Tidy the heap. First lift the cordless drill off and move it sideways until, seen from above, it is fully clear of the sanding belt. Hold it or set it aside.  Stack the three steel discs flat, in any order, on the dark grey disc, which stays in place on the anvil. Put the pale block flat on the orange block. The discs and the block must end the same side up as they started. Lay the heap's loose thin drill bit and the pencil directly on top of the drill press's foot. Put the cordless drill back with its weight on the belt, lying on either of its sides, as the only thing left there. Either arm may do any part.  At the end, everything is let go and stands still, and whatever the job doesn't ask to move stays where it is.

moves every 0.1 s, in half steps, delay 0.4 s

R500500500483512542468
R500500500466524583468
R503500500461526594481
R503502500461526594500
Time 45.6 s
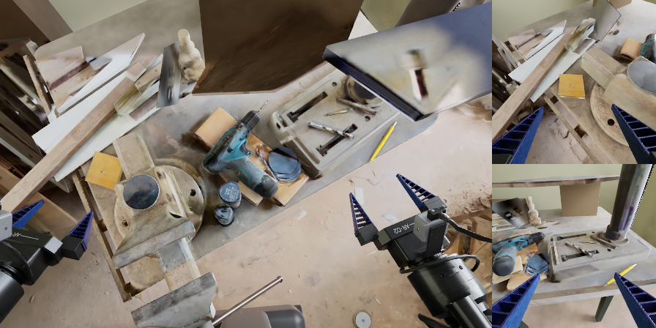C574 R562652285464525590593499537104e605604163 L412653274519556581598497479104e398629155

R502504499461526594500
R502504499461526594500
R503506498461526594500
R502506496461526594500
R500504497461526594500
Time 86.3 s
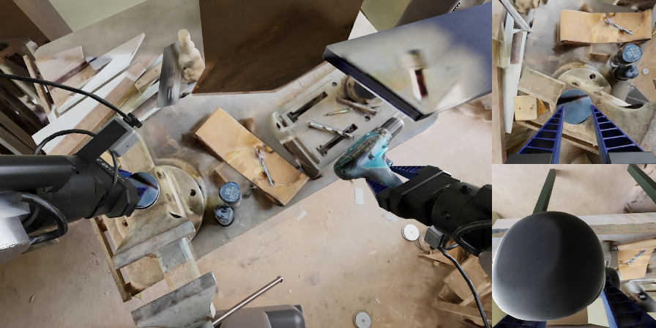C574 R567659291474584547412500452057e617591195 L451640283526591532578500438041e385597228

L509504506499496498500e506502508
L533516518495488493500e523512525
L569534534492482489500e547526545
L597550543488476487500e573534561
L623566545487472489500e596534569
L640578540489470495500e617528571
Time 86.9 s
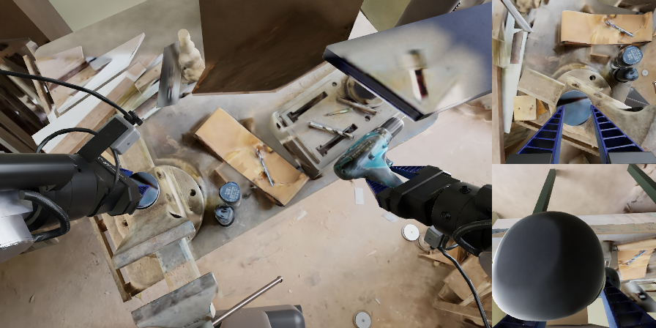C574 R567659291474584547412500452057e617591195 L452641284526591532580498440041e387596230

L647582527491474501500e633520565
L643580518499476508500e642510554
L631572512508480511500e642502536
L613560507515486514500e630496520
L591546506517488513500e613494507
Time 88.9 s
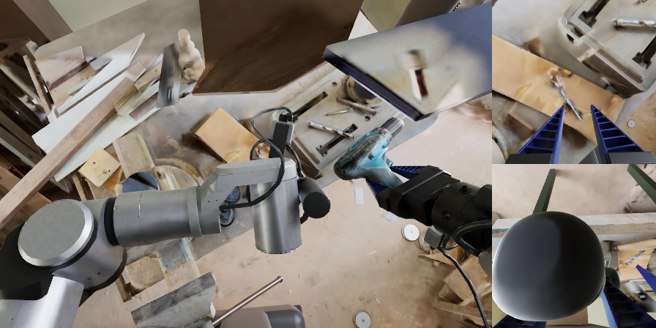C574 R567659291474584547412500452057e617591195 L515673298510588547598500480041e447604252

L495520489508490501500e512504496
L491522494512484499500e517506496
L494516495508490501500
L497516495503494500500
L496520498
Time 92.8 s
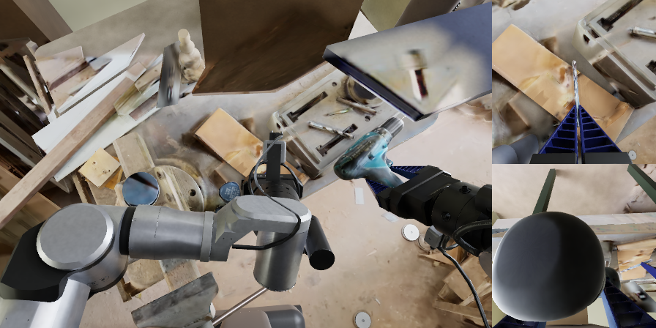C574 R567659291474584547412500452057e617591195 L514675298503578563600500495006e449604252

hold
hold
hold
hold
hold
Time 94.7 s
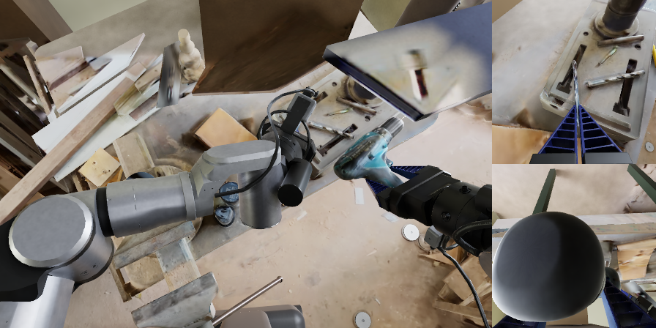C574 R567659291474584547412500452057e617591195 L529668320536570561586501449006e446599254

L501514504e512496499
L504516502e513496498
L502508503
hold
L500502500501500502514
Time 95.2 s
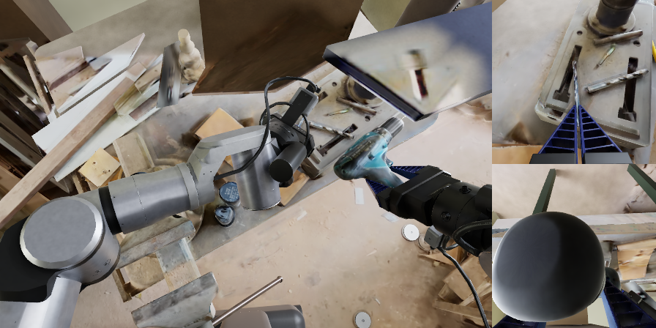C574 R567659291474584547412500452057e617591195 L530672323541571557581500442006e448599253

L500502500501500502510
L502500499500500500505
hold
hold
hold
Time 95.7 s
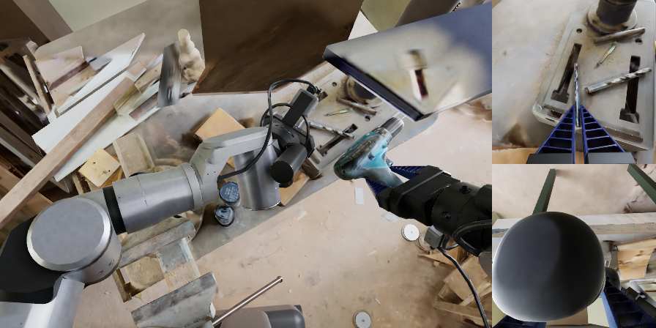C574 R567659291474584547412500452057e617591195 L531673323541571557581500442014e449599253

L497490495500502500500
L493480487502504499500
L491474487502504499500
L496480488502504499500
L495480486503508498500
L493480483505510497500
L493482483504510495500
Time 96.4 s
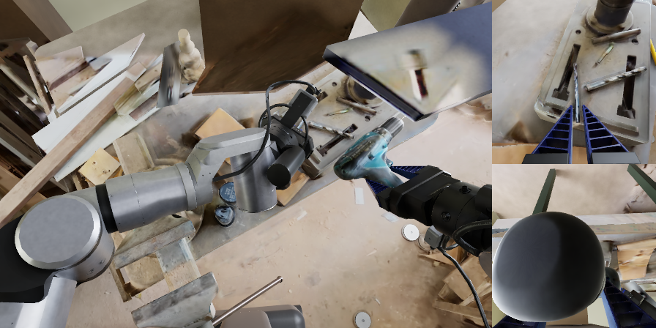C574 R567659291474584547412500452057e617591195 L530671321542571557580500440017e446597254

L500492486500506497500
L499498496
hold
hold
L492496499497500500500e490500500
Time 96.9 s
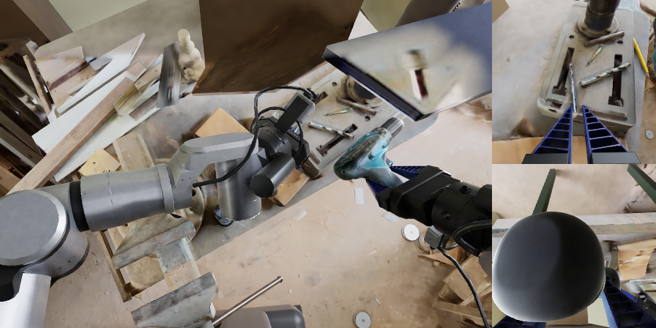C574 R567659291474584547412500452057e617591195 L528666318547568556576500435017e439595255

L463484497492494499500e466498500
L425468492483488500500e433494496
L398448477477488502500e409488489
L379426458477492502500e390484480
L364412437478500504500e378480467
L357406418481510508500e379474454
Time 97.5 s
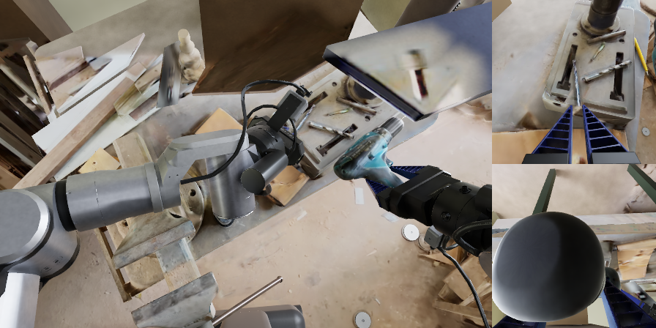C574 R567659291474584547412500452057e617591195 L523663317546571554578497437017e433594254

L358408405486516515500e389470444
L365418397492520520500e403468439
L381434403496522522500e421468441
L406456420500518520500e442474450
L443476452501512512500e465484468
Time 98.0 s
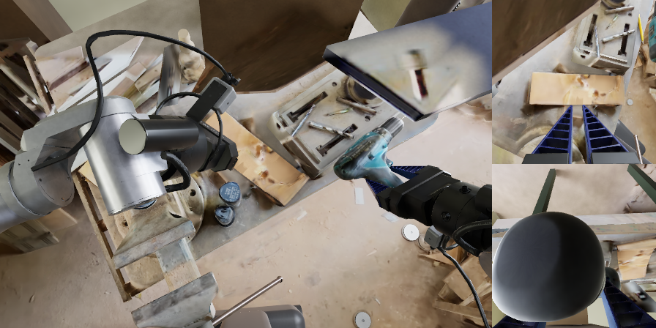C574 R567659291474584547412500452057e617591195 L488644301540583538578490439017e405589247

L479492481499504506500e486494488
L495500496
hold
hold
hold
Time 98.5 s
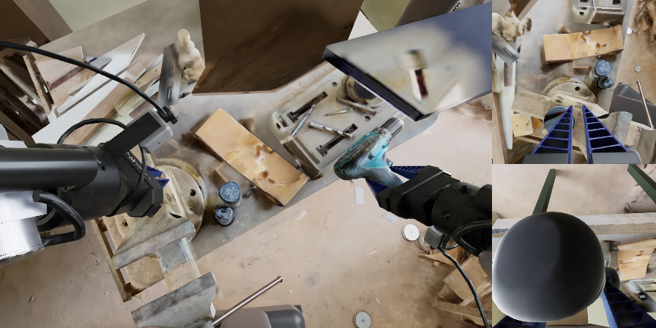C574 R567659291474584547412500452057e617591195 L464631282532590530569500428017e389583235

R481500504501492502490
R461500508504484502490
R441498510505476504490
R432498512506470505490
R453498509505480504490
R454500511504484502490
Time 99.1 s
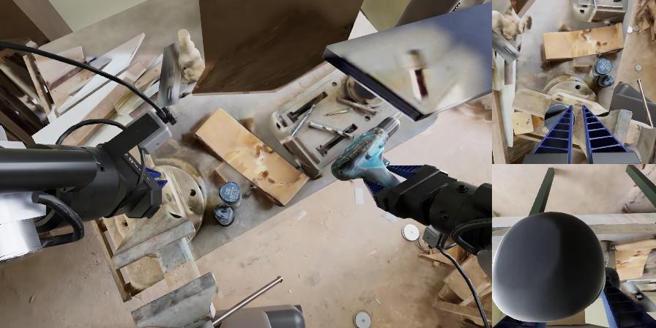C574 R565659291472584547414500449057e617591196 L464631282531590530569500428017e389582235

R437502511505478504490
R432500512506478505490
R437504511505482504490
R433506513504484502490
R429504514504484502490
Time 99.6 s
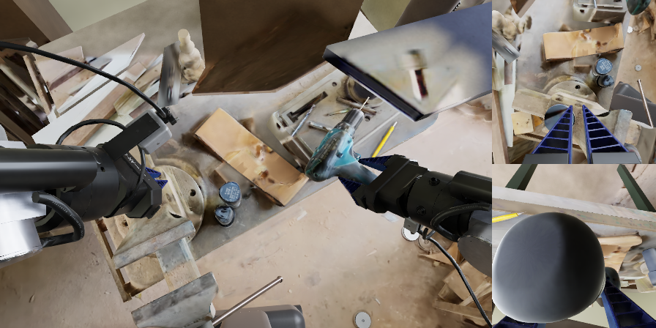C574 R550659294460581544427501432057e615595204 L464631282531590530569500428017e389582235

R429506514504488502490
R429510514501490502490
R429512514501492502490
R430512516
R429514514
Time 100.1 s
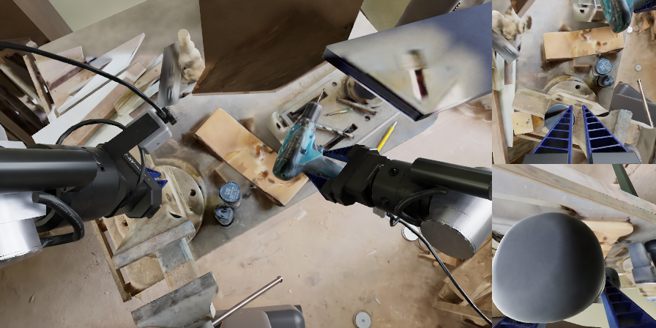C574 R533660297452578540438502422057e611604214 L464631282531590530569500428017e389582235

R429514514501496502490
R430518513
R433526513497500500490
R438526510
R459534507496502501490
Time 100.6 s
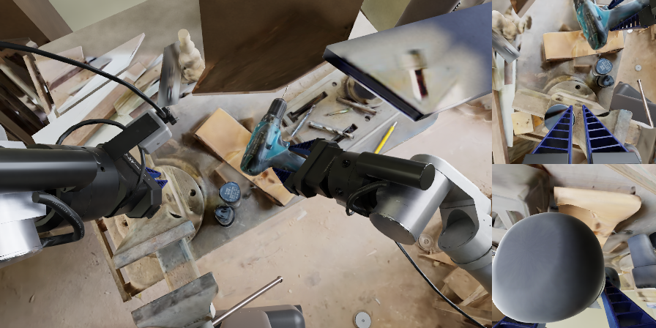C574 R516664301450577539441503419057e601615225 L464631282531590530569500428017e389582235

R475546503493504500490
R492544499494504499490
R499532496
R508528494
R510528490
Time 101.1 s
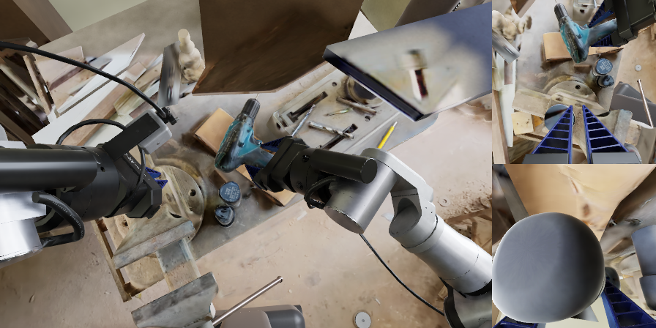C574 R502671304450578538440501420057e591622231 L464631282531590530569500428017e389582235

R505514494
R505510494
R505510494498500497516
R505510494498500497516
R503508493498498497513
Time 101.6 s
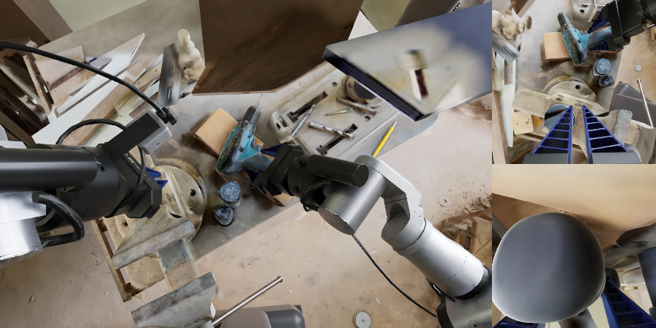C574 R503678304450578538439500421057e589625229 L464631282531590530569500428017e389582235

R501508494
R502508496
R502506496
R500502497
R509474491
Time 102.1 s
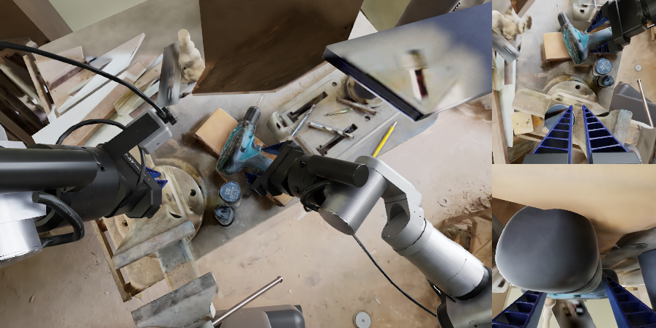C574 R503679304451578538440500420071e589625229 L464631282531590530569500428017e389582235

R517446486
R535426473503486505500
R549422458505472507500
R563428457505468504460
R561432454505466507460
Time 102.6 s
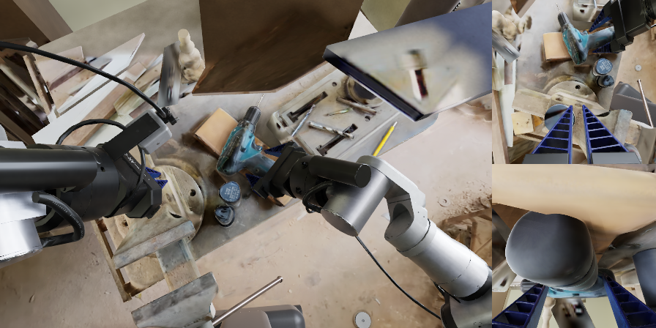C574 R505676302451579537440500420071e592623229 L464631282531590530569500428017e389582235

R552448466503474505466
R541464478502484503485
R519482489501492502495
R507496500
hold
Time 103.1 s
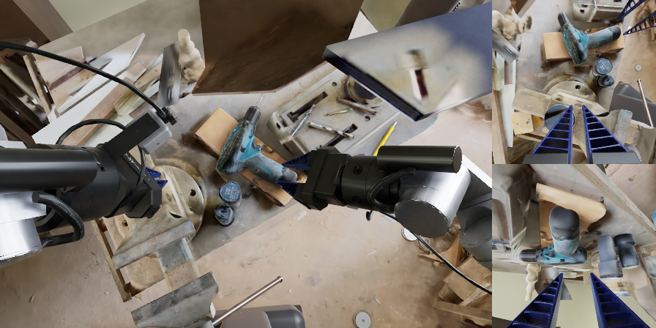C574 R517658290439575524463500407034e606608222 L464631282531590530569500428017e389582235

hold
R504504499502496496500e501500502
R517520500511488485500e500496503
R537540503521478470500e501492504
R557554504527468456500e501488509
R577560509532458445500e500486510
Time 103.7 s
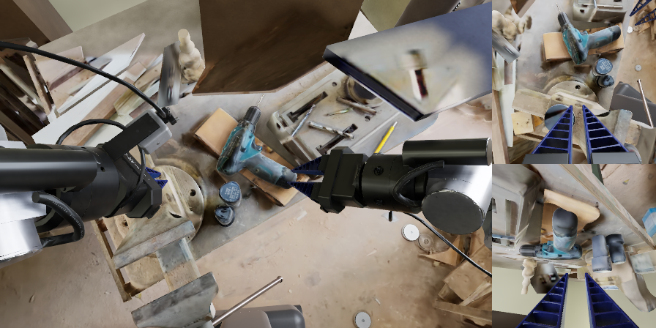C574 R521655288437575521469501405025e609604220 L464631282531590530569500428017e389582235

R594558514533450437500e501484512
R610550522533446432500e501482512
R619536528531444426500e501482509
R625520534527446424500e501482509
R620500537522446428500e501482509
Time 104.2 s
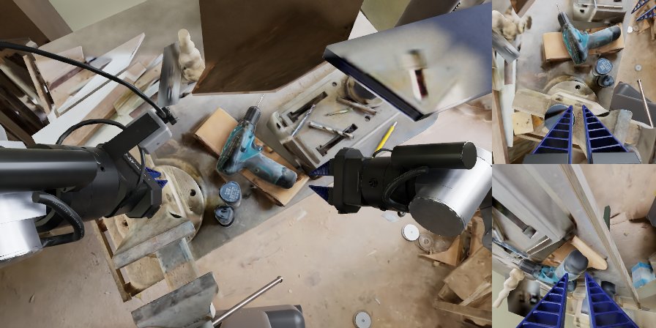C574 R536667290462589526503529404025e609602222 L464631282531590530569500428017e389582235

R614486539517452431500e502482506
R599476535512460437500e500484507
R578472530509468447500e500486507
R556474524506476461500e501490504
R531484512504486478500e501494502
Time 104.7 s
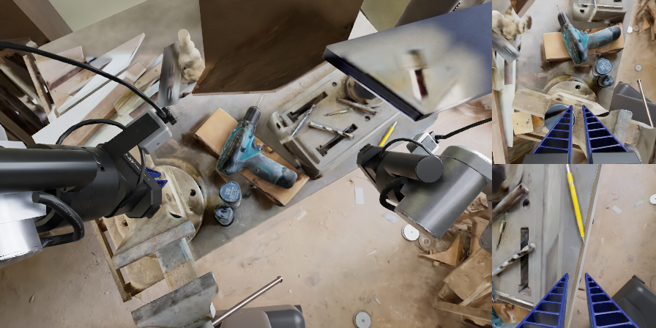C574 R569673299508590542569526432025e609598224 L464631282531590530569500428017e389582235

R512492503501496492500e500498500
hold
hold
hold
hold
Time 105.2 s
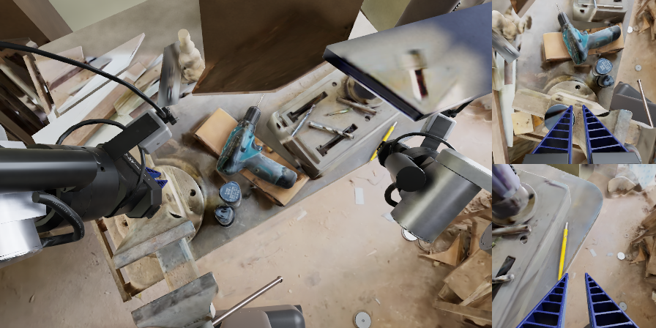C574 R586668305529580552587500451025e609595225 L464631282531590530569500428017e389582235

R500514520500490500500
R504528539500480500500
R510538549500482500500
R514542554500486500500
R512542555500488500500
R513536545
R508532536
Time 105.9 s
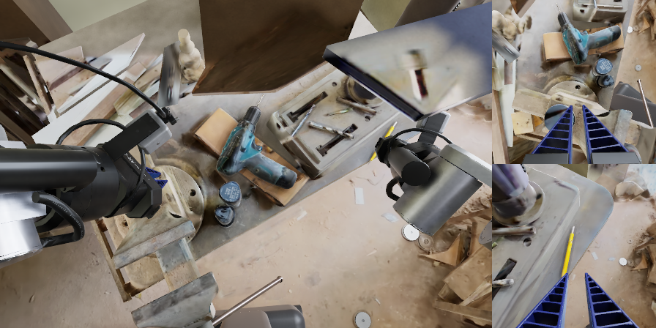C574 R586671311524580555591500460025e609597226 L464631282531590530569500428017e389582235

R505528524
R504524512
R503524505
R502524503
R501516502
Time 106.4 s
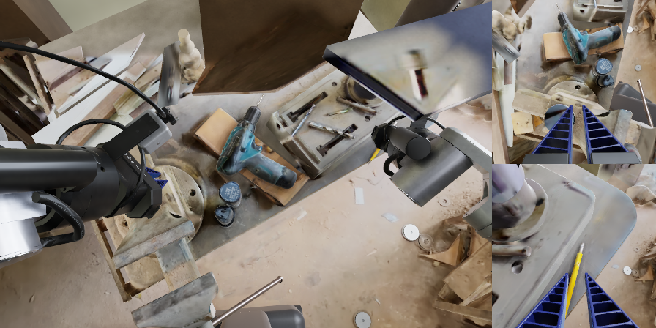C574 R588680322520580557594500466025e604603230 L464631282531590530569500428017e389582235

R502508499
R501506494497500500475
R501506494497500500475
R501506494498502501488
R502506496498502501492
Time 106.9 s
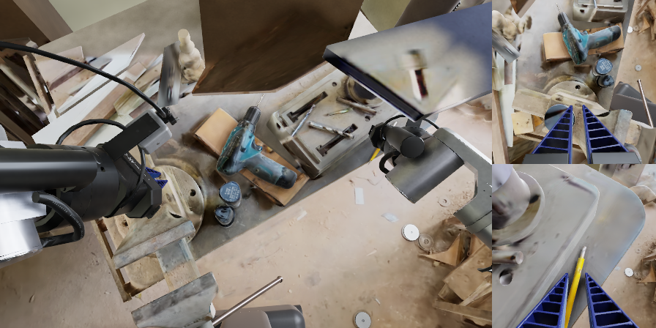C574 R589684324520579557594500466025e602605231 L464631282531590530569500428017e389582235

R502506496497500500492
R501506494499500498492
R508480494502502503492
R515454494505504507492
R522432514515510514492
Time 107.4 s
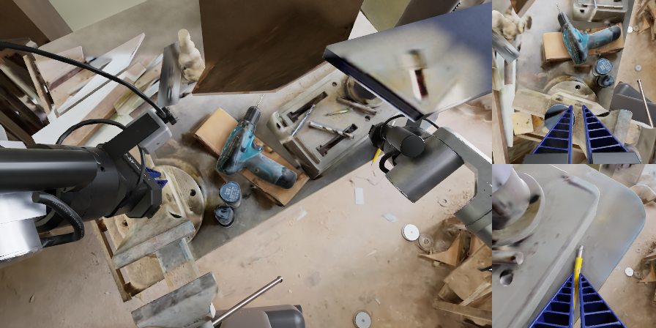C574 R588684324520580557594500466009e603605231 L464631282531590530569500428017e389582235

R519432523521514522492
R518450519518514519492
R514462517515510514492
R505478511507504507492
R502486506
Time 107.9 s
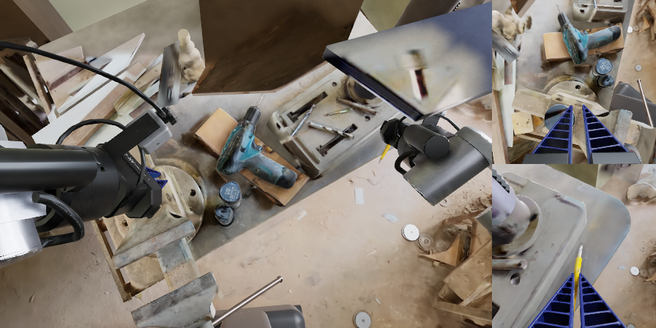C574 R592676324517578560592510461009e606601228 L464631282531590530569500428017e389582235

R499492506
R499492506
R499492506
R499492506
R499492506
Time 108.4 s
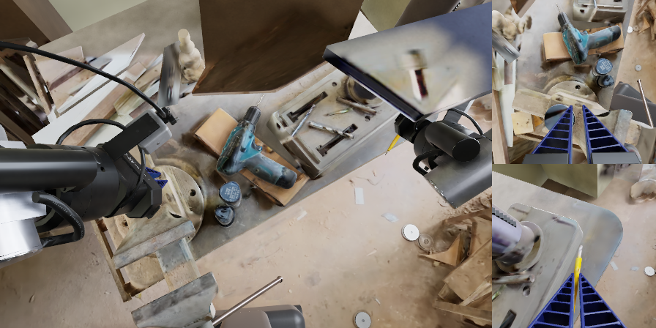C574 R594671326515575565588520456009e609598224 L464631282531590530569500428017e389582235

R500494503
hold
hold
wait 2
R497498510504506502492
R493496517507512507492
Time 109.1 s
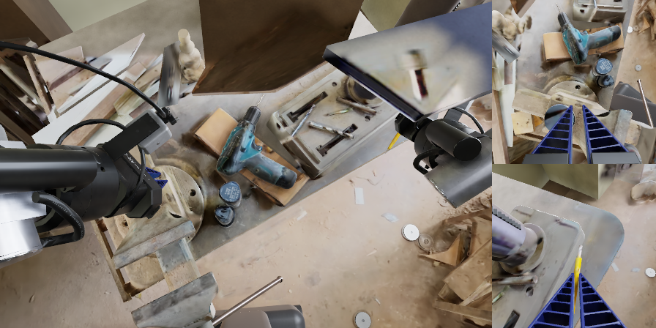C574 R594670327515574565588521457009e609598225 L464631282531590530569500428017e389582235

R484494526509518513492
R484492533512524516492
R482494537512524516492
R486498535510522515492
R490508527507514510492
R494518519503506505492
R498520511
